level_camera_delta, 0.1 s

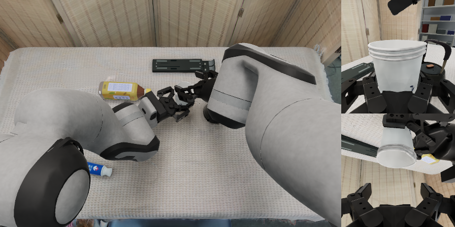R 54 657 398, -58 53 61, -76 -9 -65, 85. L 58 766 397, 82 15 55, 56 0 -83, 58. Camera 856, 0 92 39, 100 0 0

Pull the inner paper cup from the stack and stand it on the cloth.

R491506504502498497501 L500500500500500500499
